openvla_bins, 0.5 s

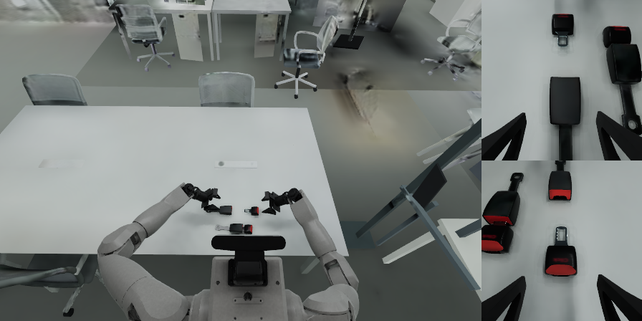R 133 265 1351, -77 36 53, 4 -80 60, 71. L -131 250 1355, 76 43 49, -5 79 -61, 71. Camera 1311, 1 -62 -79

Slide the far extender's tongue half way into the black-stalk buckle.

130 128 128 128 127 128 203 124 124 127 128 128 128 204
